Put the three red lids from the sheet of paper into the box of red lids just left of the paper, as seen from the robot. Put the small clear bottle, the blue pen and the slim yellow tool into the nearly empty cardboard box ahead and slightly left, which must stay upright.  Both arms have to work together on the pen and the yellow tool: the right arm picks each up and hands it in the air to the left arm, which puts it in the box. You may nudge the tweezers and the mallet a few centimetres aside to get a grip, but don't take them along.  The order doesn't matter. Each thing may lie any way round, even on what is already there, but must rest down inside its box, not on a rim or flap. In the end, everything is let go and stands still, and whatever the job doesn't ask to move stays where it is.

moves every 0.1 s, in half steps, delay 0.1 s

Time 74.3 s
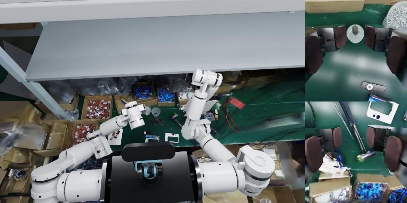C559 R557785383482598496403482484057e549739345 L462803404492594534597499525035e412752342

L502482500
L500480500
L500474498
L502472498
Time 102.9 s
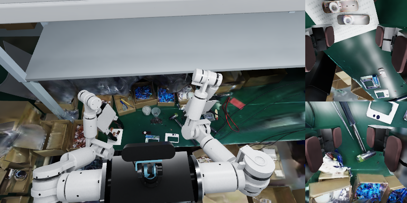C559 R557785383482598496403482484057e549739345 L432810370525596489544499590085e408765329

L502506498e486504499
L500506500500498500500e484504499
L498504500e484504499
L498504498e482504501
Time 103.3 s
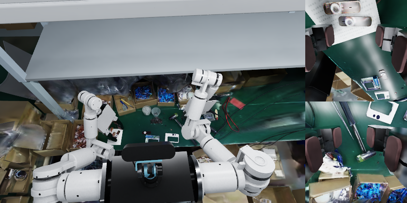C559 R557785383482598496403482484057e549739345 L432811370525596489543500590085e409766328

L500504498e480504501
L500504500e478504501
L500506500e476504500
L498506500e478504501
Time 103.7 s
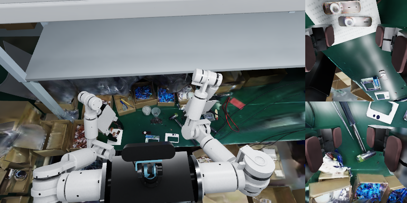C559 R557785383482598496403482484057e549739345 L432812370525596489543499590085e409766327

L498504498498498502500e482504501
L500504498e482504501
L496506500
L498504500
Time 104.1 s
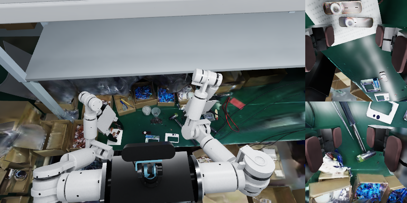C559 R557785383482598496403482484057e549739345 L432813370525596488542500591085e407767327

hold
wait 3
L500504502
L498510502502500498500
L498508502502500498493
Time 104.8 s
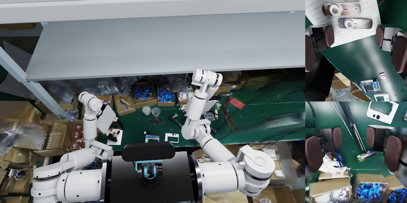C559 R557785383482598496403482484057e549739345 L431814370525596489542500591085e407767327

L504506498500500500493
L502504498500500500492
L500504500500500500493
L500506500500500500495
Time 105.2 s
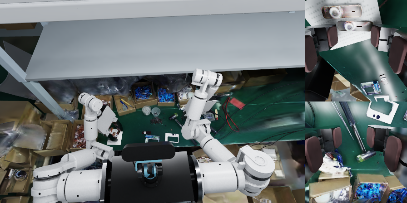C559 R557785383482598496403482484057e549739345 L431815370525596489542499591068e408768325

L500504500500500500493e486504499
L500502500500500500493e490502499
L498502500500500500492
hold
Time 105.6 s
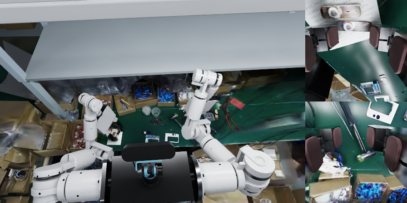C559 R557785383482598496403482484057e549739345 L431815370525596489542499591053e407768325

hold
hold
L500496500
L500494500
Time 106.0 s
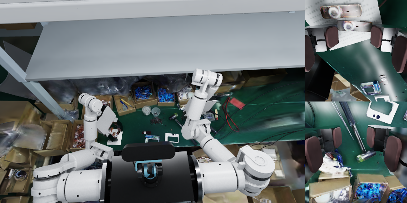C559 R557785383482598496403482484057e549739345 L431815370525596489542499591056e407768325

L500492500
L500484500
L502478500
L502486500
hold
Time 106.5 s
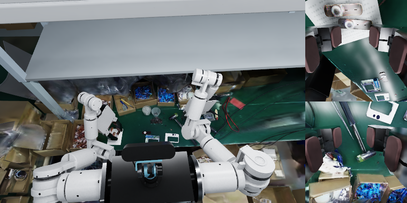C559 R557785383482598496403482484057e549739345 L431812370525596489542499591055e410767326

hold
hold
hold
Re500500500 Le494500502
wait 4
L500500500500500500529
L498500500500500500529
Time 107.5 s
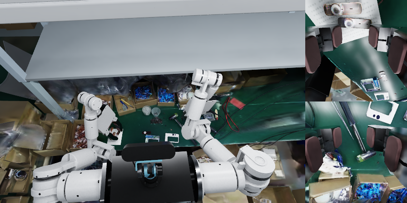C559 R557785383482598496403482484057e549739345 L432812370525596489542499591065e411766327

L500502500500500500508
hold
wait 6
L500498502500500504500e498498504
L502494506501502512500e489494513
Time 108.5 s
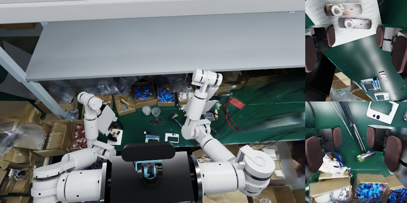C559 R557785383482598496403482484057e549739345 L431812370525596489542500591085e410766327

L501492508501504520500e481488521
L498494504502504528500e474484526
L496496502502504530500e474484526
L492500497502504526500e478484523
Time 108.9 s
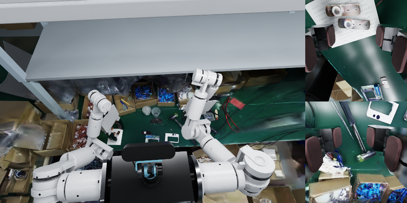C559 R557785383482598496403482484057e549739345 L432811370509599489543506590085e407764331

L490502497503502518500e487492513
L494502498501502508500e496496506
hold
hold
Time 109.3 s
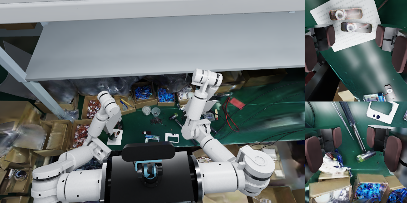C559 R557785383482598496403482484057e549739345 L431811370498600490544509589085e404762333

hold
hold
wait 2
L502504500502500498500
L502508500504502496500
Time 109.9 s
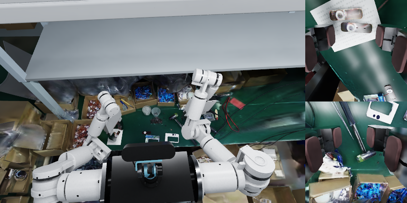C559 R557785383482598496403482484057e549739345 L431811370498600491544509589085e404762333

L500508498
L500508496504502498500e478506497
L502508498e513514483
L500508498502502498500e544516473
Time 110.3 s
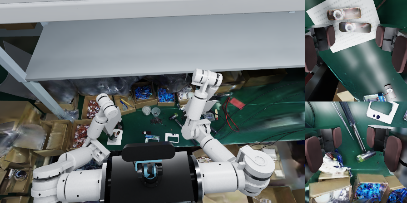C559 R557785383482598496403482484057e549739345 L431813370500600494545506589085e404764331

L502504496
L506502496
hold
hold
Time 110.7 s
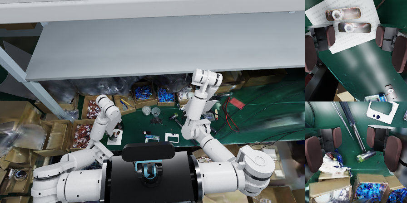C559 R557785383482598496403482484057e549739345 L431813370501600495546504589085e408766328

L506500506504502502516
L511502513506502502516
L507508509
L502512502
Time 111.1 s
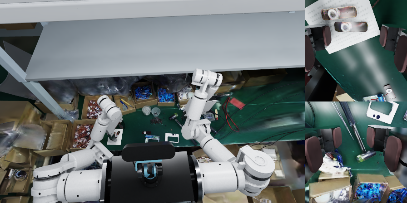C559 R557785383482598496403482484057e549739345 L432814371500600497547503588101e408766328

L503508508
L507502516
L507500518
L505500512502500500500e477492513
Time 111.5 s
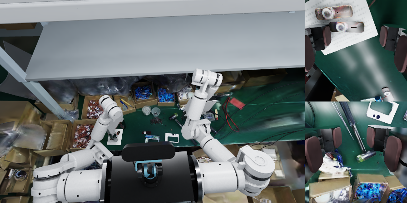C559 R557785383482598496403482484057e549739345 L433816373499600497546503589101e408766328

L505500512e471492514
L503500514
L505500512
L505498510
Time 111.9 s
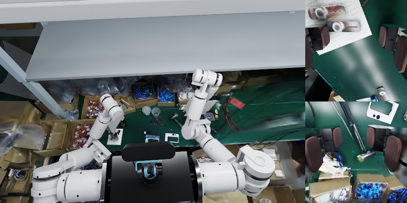C559 R557785383482598496403482484057e549739345 L435816376500600498546502589101e404764331

L503498510e477490515
L503500510e471490516
L499500510
L502500506
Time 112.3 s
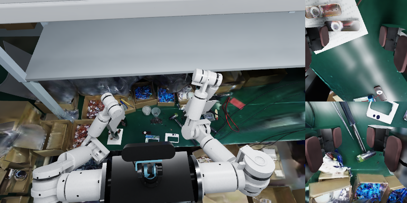C559 R557785383482598496403482484057e549739345 L436815378500600497546502589101e401763333

L500500500500502500492
L498498496500502500492e480498505
L498498494e478496507
L494498498
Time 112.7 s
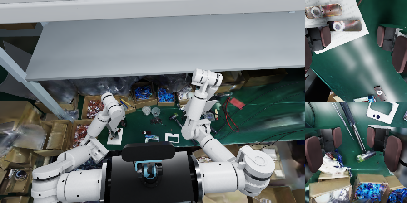C559 R557785383482598496403482484057e549739345 L436815378500600497547502588093e400762334

L496498498
L498498496
hold
L498500498500500500492e482496505
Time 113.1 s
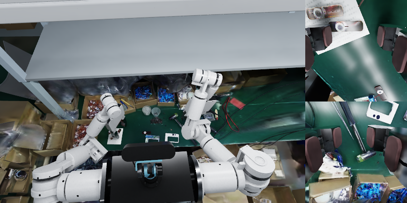C559 R557785383482598496403482484057e549739345 L435815377500600498547502588093e398762335

L498500496500500500492e478496505
L496498498
L498500496
L498500496
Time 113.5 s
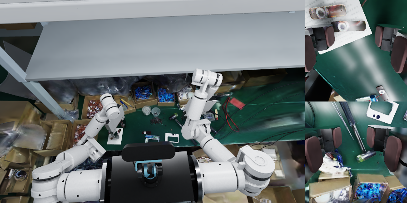C559 R557785383482598496403482484057e549739345 L435815376500600498547502588085e396761335

L498498496
L498498496
L498500498e484498503
Le484496503
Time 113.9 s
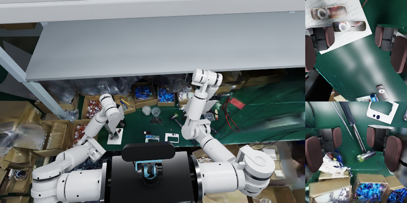C559 R557785383482598496403482484057e549739345 L435814376500600498547502588085e396761335

hold
hold
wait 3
L494504498500496500500
L490506495500492500500
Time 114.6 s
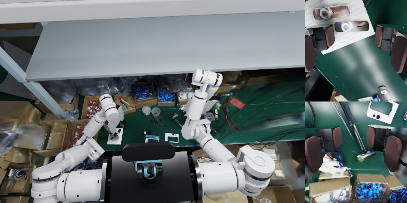C559 R557785383482598496403482484057e549739345 L434815375500600498547502588085e394761335

L496504504
L503502510
L503500510
L502498506
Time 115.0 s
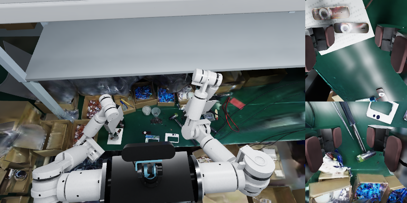C559 R557785383482598496403482484057e549739345 L434815376500600497544502590085e394761335

L502500506
L503500508
L503500508e491490509
L503500508e489490509
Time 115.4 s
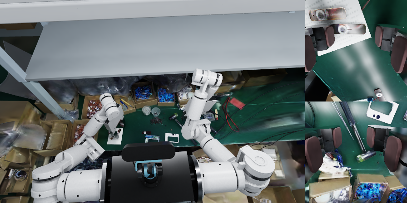C559 R557785383482598496403482484057e549739345 L434815377500600498544502590085e394761336

L501500508
L502500506
L502500504
L502500504
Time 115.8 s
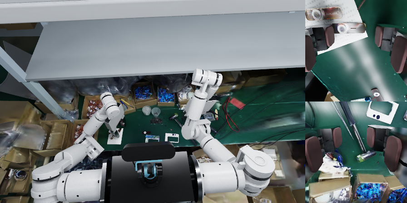C559 R557785383482598496403482484057e549739345 L435815379500600497544502590085e393759337

L502500504
L500500500
L498498498
L498498496
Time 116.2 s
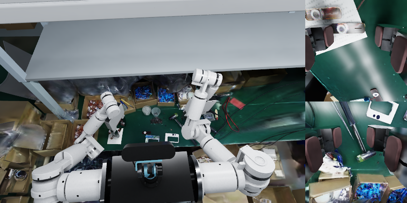C559 R557785383482598496403482484057e549739345 L435815379500600497544502590085e393759337

L498500496
L498500496
L498498496
L498498496
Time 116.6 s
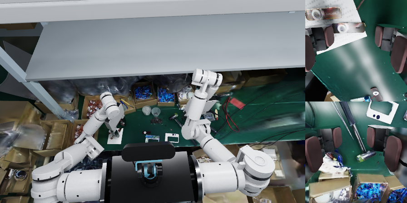C559 R557785383482598496403482484057e549739345 L435815379500600498544502590085e393759337

L498500496e488500499
L498500496e488500499
L496500498
hold
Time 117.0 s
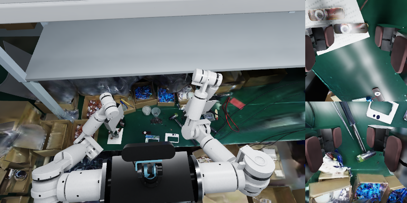C559 R557785383482598496403482484057e549739345 L434815378500600498544502590085e391759337

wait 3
L494500496500496498500
L491502489500494498500
L491504489500494500500
L496506496
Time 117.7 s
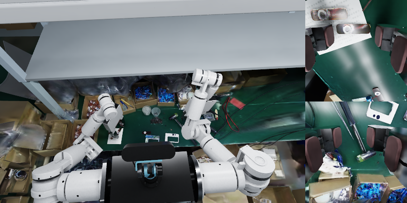C559 R557785383482598496403482484057e549739345 L433815377501600498542501591085e391760336

L500508498
L500508500500500500493
L498506500500500500493
L498504498500500500492
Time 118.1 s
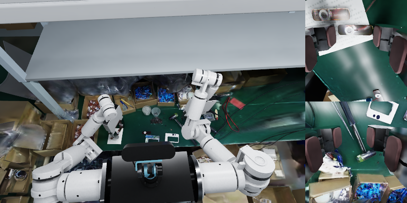C559 R557785383482598496403482484057e549739345 L433816376501600498540501592078e390761335

L500504500500500500493
L500504500500502500495
L500502498500502500493
L500504498500500500495
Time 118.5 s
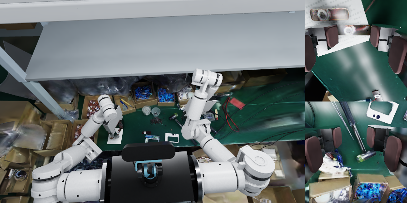C559 R557785383482598496403482484057e549739345 L433816377501600499540501592063e390761335

L500504500500500500492
hold
L500502500
L500500500
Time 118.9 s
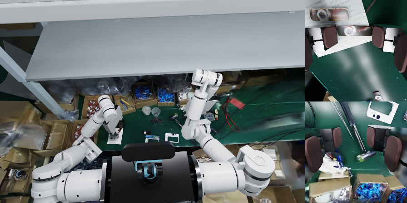C559 R557785383482598496403482484057e549739345 L433817377501600499540501592056e390762335

L500496500
L500494500e512502499
L500492500e512502499
L502486498496500500500
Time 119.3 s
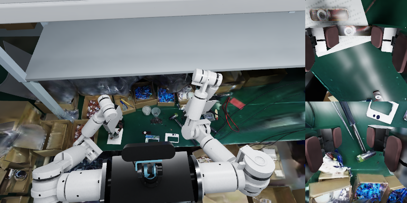C559 R557785383482598496403482484057e549739345 L433816377500600499541501591056e391761335

L500478500492500501500
L500484502
L502494502
hold
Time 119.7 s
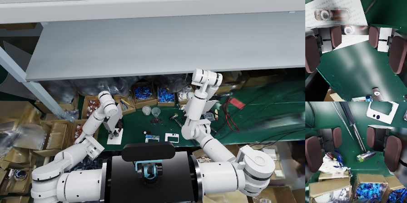C559 R557785383482598496403482484057e549739345 L432813377500600495540504591055e393759337

hold
hold
L500498500502500500540
L500496500504500498540
L500500500504500498496
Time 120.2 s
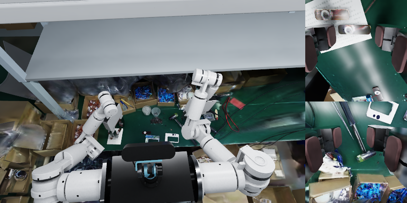C559 R557785383482598496403482484057e549739345 L433813377500600496541504591088e393759337

L500502500502500500485
L500504500502500500506
L498504500
L498504498
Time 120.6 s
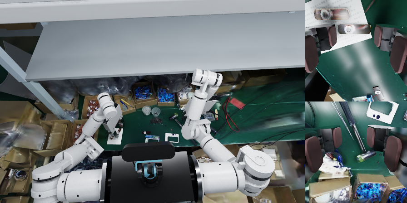C559 R557785383482598496403482484057e549739345 L433813376501600497541502591081e392760336

L500504500
Le488500499
Le488500499
hold
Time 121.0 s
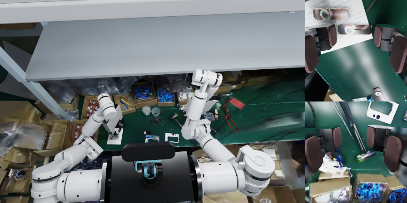C559 R557785383482598496403482484057e549739345 L433814376501600497541502591081e391760336

hold
hold
L500502500502500500500
L500506500504502500500
L503506508
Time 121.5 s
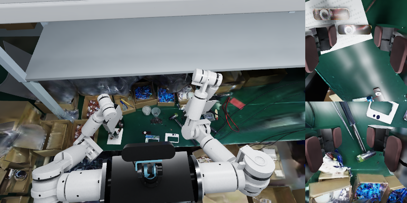C559 R557785383482598496403482484057e549739345 L433814376501600499541501591081e391760336

L507502516
L507500516
L505500514
L507500514
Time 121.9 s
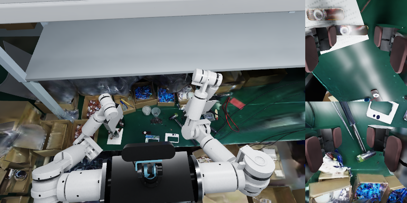C559 R557785383482598496403482484057e549739345 L434815379500600499541501591081e391760336

L507500514
L505500514
L505500512
L505500510
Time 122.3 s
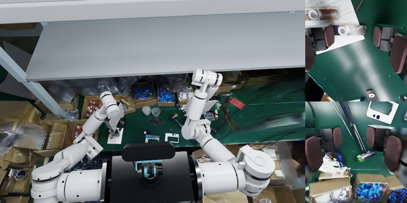C559 R557785383482598496403482484057e549739345 L435815381500600499541501591081e391758338

L503500510
L503498510
L502494504
L498492498
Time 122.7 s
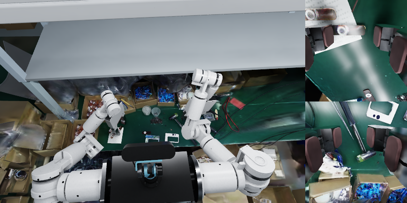C559 R557785383482598496403482484057e549739345 L436815383500600499541501591081e392757339

L500482498496500502464
L502474500494500502464
L502484502498500500495
L500496502
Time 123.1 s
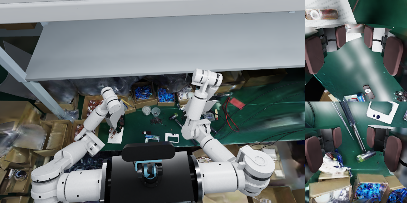C559 R557785383482598496403482484057e549739345 L436811384500600497541503591045e394754341

hold
hold
hold
L488500497502500502534
L476500494502500504534
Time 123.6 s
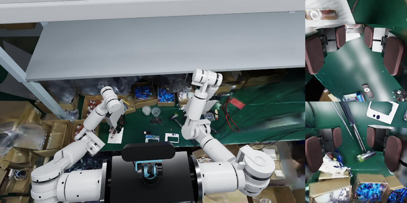C559 R557785383482598496403482484057e549739345 L435811384500600497542503591056e394754342

L474500492502500504509
L474500492
L472502492502500502500
L472502492
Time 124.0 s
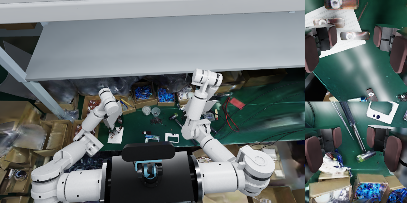C559 R557785383482598496403482484057e549739345 L430810382497600498542503591078e391755341

L482500495500500502500
L482500497502500504500
L478500495
L476500492502500502500
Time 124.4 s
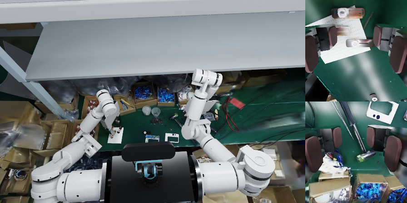C559 R557785383482598496403482484057e549739345 L426810381495600499542503591078e389756340

L476500494502500504500
L478500495
L482500495
L484500495500500502500
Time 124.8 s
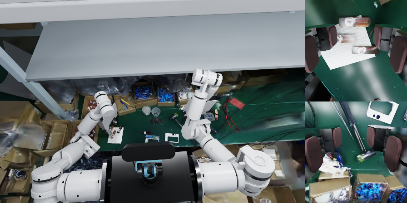C559 R557785383482598496403482484057e549739345 L421810380493600500542503591078e386757339

L484500497
L490500497
L492502501
L492504503
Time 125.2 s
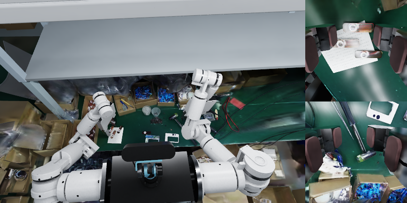C559 R557785383482598496403482484057e549739345 L418810379492600500541503591078e386758338

L490504503502500498500e529522484
L492502503e539526481
L502504500e515510491
L496502504
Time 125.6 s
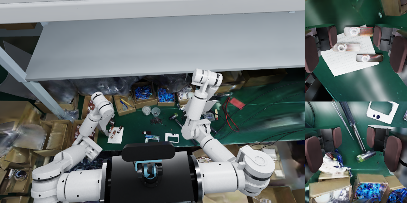C559 R557785383482598496403482484057e549739345 L416811379493600500542503591078e390761335

L494502502
L494502502
L494502504500502498500e511508493
L496502502e515510491
